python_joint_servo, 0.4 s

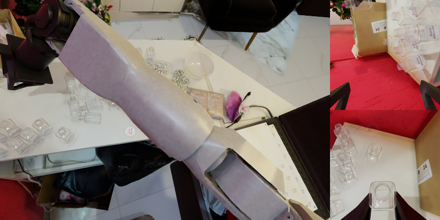R joints -40 -13 47 73 11 -20 71, 620 125 115, -5 67 -74, 98 17 9, 28. L joints -30 -10 8 -126 -93 -11 27, 444 239 114, 93 0 -37, -37 -1 -93, 89. Camera 330 -54 551, 34 -33 -88, -25 -94 25
right.servo_j([-0.701, -0.230, 0.827, 1.275, 0.191, -0.351, 1.231])
right.gripper.move(0.028)
left.servo_j([-0.529, -0.173, 0.140, -2.200, -1.617, -0.199, 0.464])
left.gripper.move(0.089)

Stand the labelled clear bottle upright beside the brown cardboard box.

right.servo_j([-0.641, -0.103, 0.756, 1.059, 0.095, -0.213, 1.140])
right.gripper.move(0.025)
